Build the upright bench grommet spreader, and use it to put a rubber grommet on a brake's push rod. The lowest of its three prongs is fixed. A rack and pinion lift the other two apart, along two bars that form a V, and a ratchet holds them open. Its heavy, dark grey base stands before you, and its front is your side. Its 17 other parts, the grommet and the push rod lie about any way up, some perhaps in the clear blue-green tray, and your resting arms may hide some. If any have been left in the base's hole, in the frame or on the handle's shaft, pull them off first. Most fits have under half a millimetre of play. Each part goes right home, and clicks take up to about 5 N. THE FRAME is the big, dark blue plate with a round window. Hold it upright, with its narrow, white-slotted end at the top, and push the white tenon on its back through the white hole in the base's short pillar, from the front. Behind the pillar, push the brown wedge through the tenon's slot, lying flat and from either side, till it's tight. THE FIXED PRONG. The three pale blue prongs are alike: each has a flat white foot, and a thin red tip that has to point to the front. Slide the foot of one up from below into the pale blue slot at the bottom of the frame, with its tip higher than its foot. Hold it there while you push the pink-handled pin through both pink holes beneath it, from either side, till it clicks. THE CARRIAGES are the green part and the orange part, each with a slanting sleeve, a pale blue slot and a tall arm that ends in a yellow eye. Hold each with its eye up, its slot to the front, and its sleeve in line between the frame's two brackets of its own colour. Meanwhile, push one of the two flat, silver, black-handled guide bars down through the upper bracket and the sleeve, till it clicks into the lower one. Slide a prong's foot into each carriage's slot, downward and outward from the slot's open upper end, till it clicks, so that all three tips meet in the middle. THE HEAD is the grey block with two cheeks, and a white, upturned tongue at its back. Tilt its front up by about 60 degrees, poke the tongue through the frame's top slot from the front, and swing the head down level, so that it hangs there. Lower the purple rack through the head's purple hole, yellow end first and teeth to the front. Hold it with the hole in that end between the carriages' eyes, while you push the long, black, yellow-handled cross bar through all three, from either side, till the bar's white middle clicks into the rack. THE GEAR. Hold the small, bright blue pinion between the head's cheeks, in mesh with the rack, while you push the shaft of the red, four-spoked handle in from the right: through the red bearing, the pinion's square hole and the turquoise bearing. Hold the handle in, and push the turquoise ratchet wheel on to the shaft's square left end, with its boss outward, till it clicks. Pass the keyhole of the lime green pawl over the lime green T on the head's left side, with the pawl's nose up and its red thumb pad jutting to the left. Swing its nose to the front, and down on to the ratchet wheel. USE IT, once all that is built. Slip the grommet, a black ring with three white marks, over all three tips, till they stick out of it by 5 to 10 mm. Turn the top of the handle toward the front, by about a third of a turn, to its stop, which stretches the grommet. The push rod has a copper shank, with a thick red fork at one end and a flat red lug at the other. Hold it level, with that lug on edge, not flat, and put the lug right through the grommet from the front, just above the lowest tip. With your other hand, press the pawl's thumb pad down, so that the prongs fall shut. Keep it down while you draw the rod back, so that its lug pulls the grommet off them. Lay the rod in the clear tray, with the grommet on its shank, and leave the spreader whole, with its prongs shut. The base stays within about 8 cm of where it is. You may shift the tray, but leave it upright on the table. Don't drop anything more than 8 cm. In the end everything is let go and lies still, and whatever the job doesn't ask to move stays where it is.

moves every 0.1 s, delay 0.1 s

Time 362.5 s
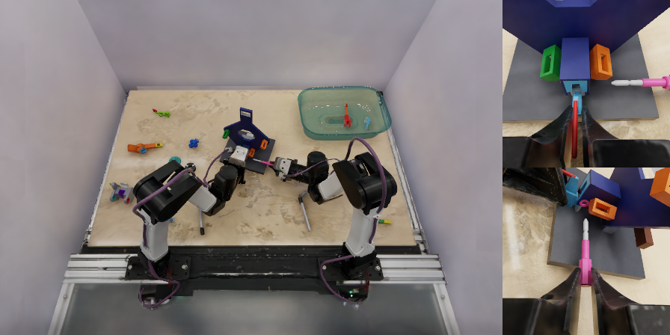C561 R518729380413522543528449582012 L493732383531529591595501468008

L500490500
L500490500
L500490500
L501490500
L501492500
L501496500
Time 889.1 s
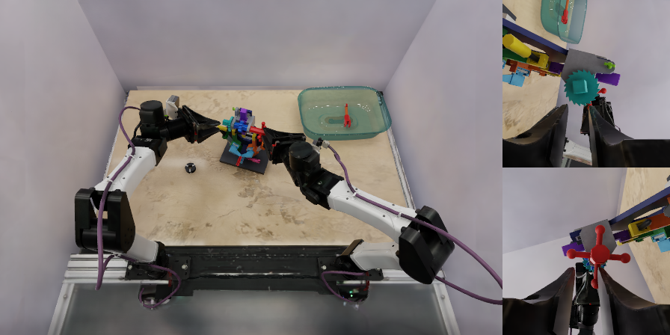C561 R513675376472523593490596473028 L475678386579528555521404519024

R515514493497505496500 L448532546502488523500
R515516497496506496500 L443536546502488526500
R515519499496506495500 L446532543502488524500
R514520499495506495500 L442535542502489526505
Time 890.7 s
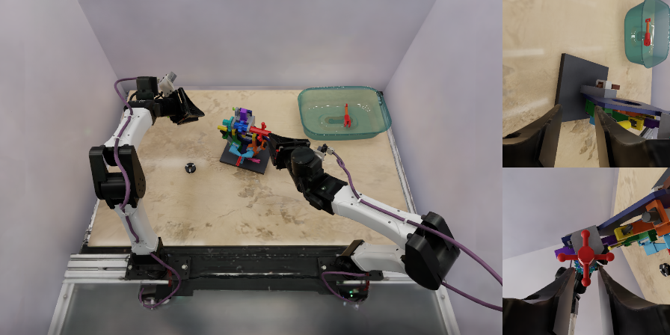C561 R517678374477526594492595471028 L455699412563555555570429492035

L432530524501495524500
L435526523501493522500
L439525516499491518500
L436526513499493520500
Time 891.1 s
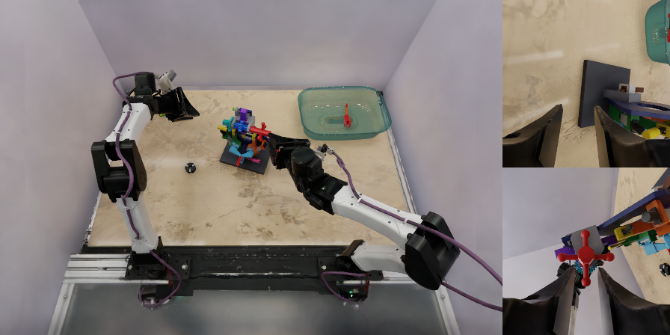C561 R517678374477526594492595471028 L450704417559560555577438485035

L430527520502495524500
L432525520501494522500
L437524513499491518500
L434524512500493520500
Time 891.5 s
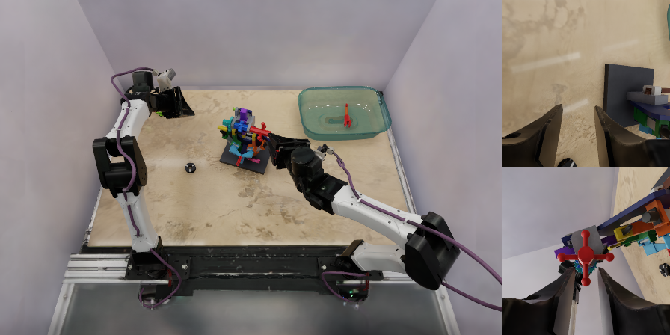C561 R517678374477526594492595471028 L444707422555563556583449477035

L428523519503495523500
L431521518502494521500
L436521511499491517500
L433521510500492519500
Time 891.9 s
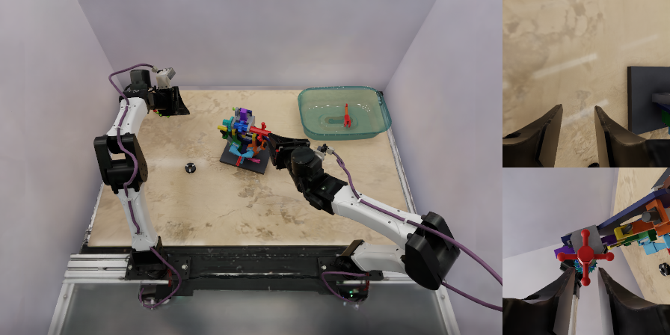C561 R516678374476526594492595471028 L438710426551564557586460469035

L427520517503494523500
L429518516502493521500
L434518510500491517500
L433519508500491518500
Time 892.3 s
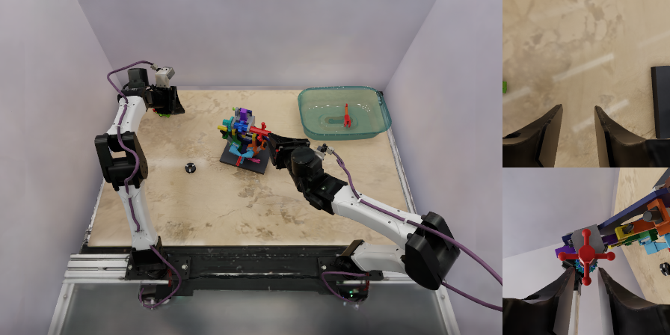C561 R516678374476526594492596472028 L432713431546565560588472462035

L431517512502492520500
L428518516503492521500
L431517512501490518500
L435519510500489516500
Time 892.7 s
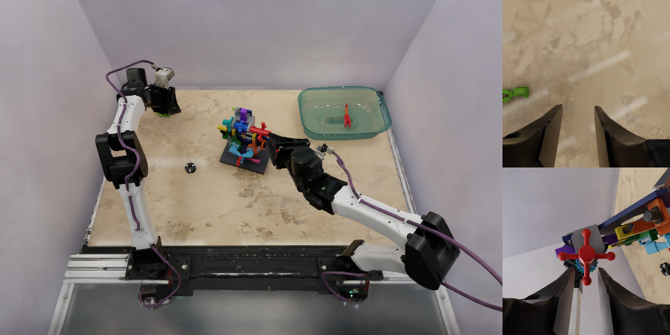C561 R516678374476526594492596472028 L428715435543567561589483457035

L440518509500489514500
L442517510500489513500
L444517509500488512500
L444515509500488511500
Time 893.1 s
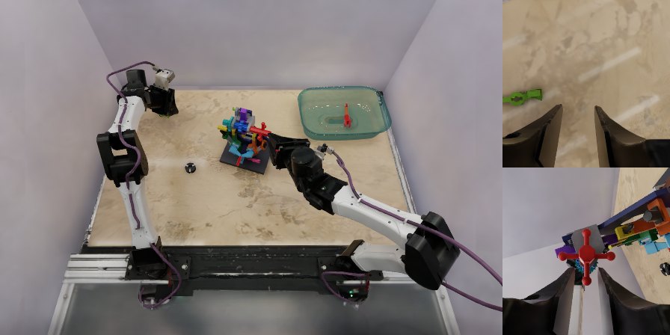C561 R516678374476526594492596472028 L425719437540568562588489455035

L444514508500488511500
L444514508500488511500
L444514508499487511500
L445512506499487510500
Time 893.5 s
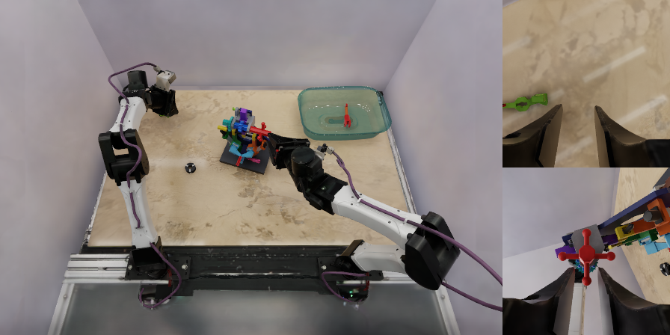C561 R516678374476526594492596472028 L424721439539567563588493453035

L445509504499487509500
L447507502498487509500
L447507501498486508500
L447507501498486508500
